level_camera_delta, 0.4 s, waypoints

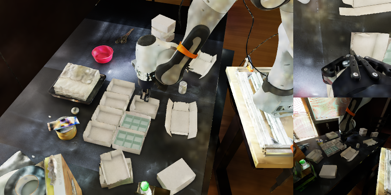R 1 878 744, 1 100 1, -27 2 -96, 2. Camera 916, 0 76 65, 100 0 0

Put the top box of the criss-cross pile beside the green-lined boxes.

R487502493498502500498
